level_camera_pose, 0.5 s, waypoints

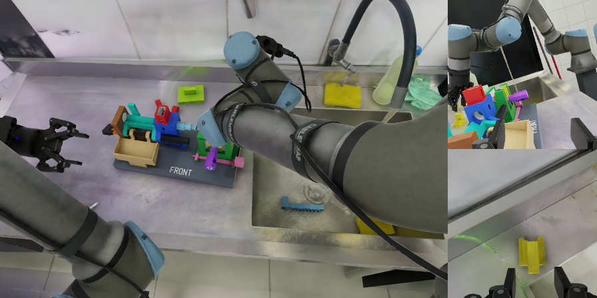R 97 686 590, 27 87 42, 84 0 -55, 43. L -387 617 344, 99 2 -16, -16 27 -95, 67. Camera 1020, -4 88 48, 100 4 0
R524672398527587542584500445043 L403654336599502484484527405067

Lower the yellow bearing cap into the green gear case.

R525675399527586542584500446032 L403654336599502484485527405066
